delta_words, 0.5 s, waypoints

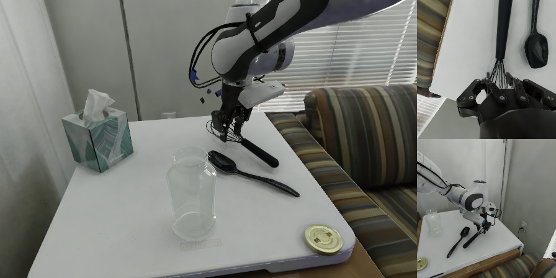R 58 396 698, -7 99 8, -77 0 -64, 49. Camera 432, -1 51 86, 100 1 0

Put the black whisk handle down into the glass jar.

R left 2 up 95 near 34 ccw 15 tipleft 17 close 39
